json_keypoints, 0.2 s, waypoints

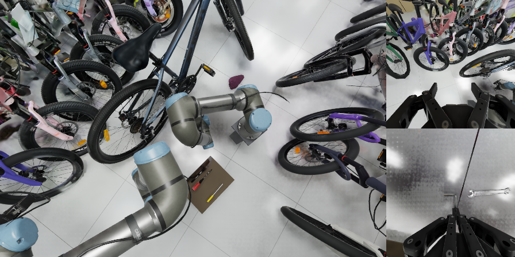R 213 -75 39, -19 -10 -98, 47 -88 0, 5. L 310 628 870, 47 0 -88, -1 -100 0, 88. Camera 31 91 1579, 15 -12 -98, -63 -78 0
{"right": {"points": [235.5, -62.7, 156.6, 207.1, -64.1, 39.4, 218.6, -85.7, 39.4]}, "left": {"points": [254.3, 627.9, 976.6, 309.9, 574.1, 870.3, 310.6, 681.7, 870.7]}}

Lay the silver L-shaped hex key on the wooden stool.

{"right": {"points": [179.6, 15.3, 183.7, 154.9, 4.8, 66.3, 169.0, -9.9, 66.4]}, "left": {"points": [254.2, 627.7, 976.4, 310.0, 574.0, 870.2, 310.6, 681.6, 870.6]}}
